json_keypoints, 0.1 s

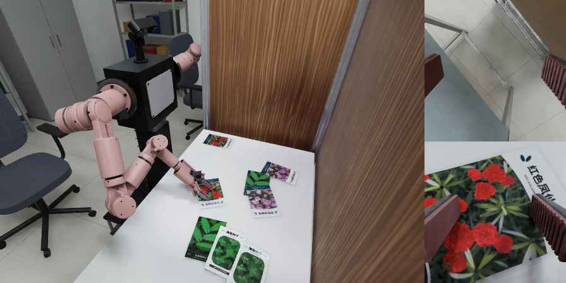R 366 -225 17, 67 14 -73, 20 -98 0, 64. L 358 502 325, 30 -2 -95, -66 -73 -19, 81. Camera 620 -878 775, -28 78 -56, 94 34 0
{"right": {"points": [285.3, -241.7, 104.4, 357.5, -184.0, 16.9, 374.0, -266.9, 16.7]}, "left": {"points": [321.3, 504.7, 439.3, 324.2, 465.0, 315.3, 391.2, 538.5, 334.8]}}

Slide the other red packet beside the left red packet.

{"right": {"points": [278.9, -222.0, 104.4, 344.7, -157.5, 17.0, 369.6, -237.2, 16.7]}, "left": {"points": [321.3, 504.7, 439.5, 324.2, 465.1, 315.4, 391.3, 538.5, 335.0]}}
